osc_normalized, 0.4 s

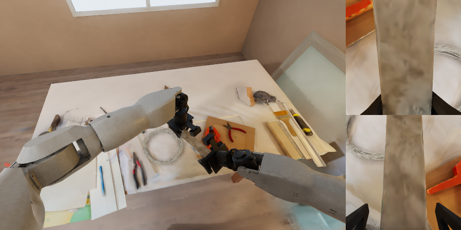R 462 -86 123, 47 42 -78, 67 -74 0, 80. L 576 14 125, -14 -11 -98, -66 75 1, 45. Base. Head 0 53. Camera 159 63 816, 60 -1 -80, -2 -100 0

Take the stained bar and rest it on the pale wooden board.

[0.033, 0.003, 0.033, 0.007, -0.010, 0.002, 0.48, 0.013, 0.015, 0.014, 0.003, -0.003, 0.010, 1.00, 0.000, 0.000, 0.000, 0.000, 0.000]
